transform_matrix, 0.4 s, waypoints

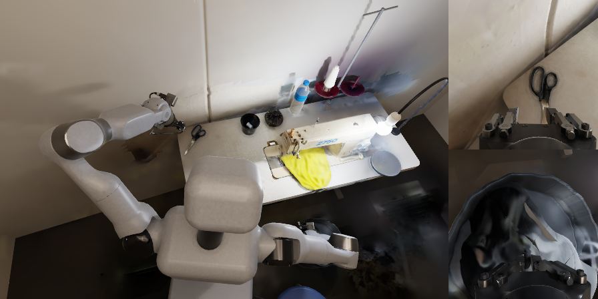R 187 -604 321, 16 -39 -91, 6 -91 40, 10. L 535 200 919, 38 -14 -91, -34 -94 0, 40. Camera -149 -35 1943, 50 2 -87, 8 -100 3
right matrix: 0.986 0.059 0.157 0.187 0.116 -0.915 -0.387 -0.604 0.121 0.400 -0.909 0.321; gripper: 0.010
left matrix: 0.859 -0.339 0.384 0.535 -0.308 -0.941 -0.140 0.200 0.409 0.002 -0.913 0.919; gripper: 0.040

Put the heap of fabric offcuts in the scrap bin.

right matrix: 0.986 0.055 0.158 0.189 0.112 -0.916 -0.385 -0.602 0.123 0.398 -0.909 0.321; gripper: 0.000
left matrix: 0.859 -0.339 0.384 0.535 -0.309 -0.941 -0.139 0.200 0.408 0.001 -0.913 0.919
